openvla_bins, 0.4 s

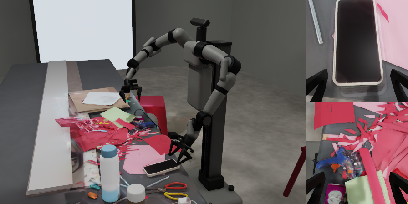R -128 -11 1952, 22 93 -29, -94 11 -33, 89. L 105 275 1548, -59 80 6, -36 -33 88, 89. Camera 841, 0 -94 -34

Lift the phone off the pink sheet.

129 128 127 128 128 128 253 128 129 128 128 128 128 252
